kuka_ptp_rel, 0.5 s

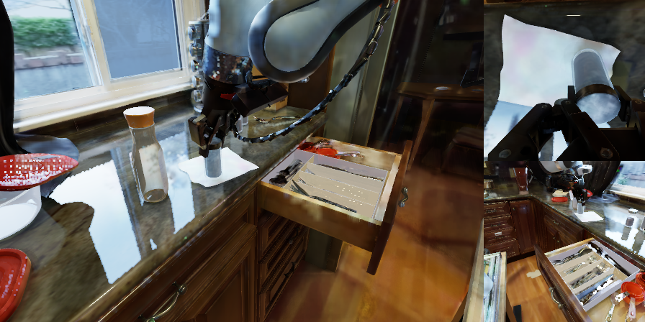R joints 25 14 2 -113 -11 143 27, 610 285 80, 28 3 -96, -13 99 -1, 44. Camera 209 605 321, 61 -63 -47, -72 -69 0

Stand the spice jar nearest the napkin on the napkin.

PTP_REL {A1 -0.61, A2 0.10, A3 0.61, A4 0.10, A5 -0.24, A6 -0.02, A7 0.13}
GRIP(3.3)
